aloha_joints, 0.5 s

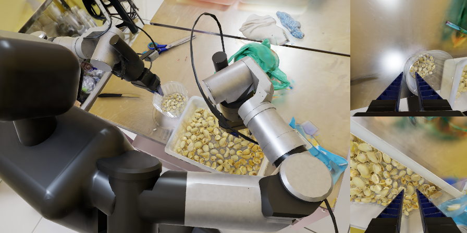R joints -46 -69 39 -118 -75 95 -72, 305 -270 44, 1 0 -100, 60 -80 0, 35. L joints -65 54 -56 -120 71 84 12, 331 82 59, 15 -17 -97, -1 -98 17, 35. Camera 29 -436 814, 27 46 -85, 48 -83 -29
[-1.133, 0.946, -0.981, -2.089, 1.234, 1.460, 0.206, 0.34, -0.807, -1.205, 0.689, -2.065, -1.309, 1.658, -1.257, 0.34]

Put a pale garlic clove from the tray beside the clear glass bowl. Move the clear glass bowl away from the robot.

[-1.130, 0.942, -0.986, -2.081, 1.231, 1.455, 0.210, 0.00, -0.807, -1.200, 0.695, -2.055, -1.308, 1.658, -1.270, 0.00]
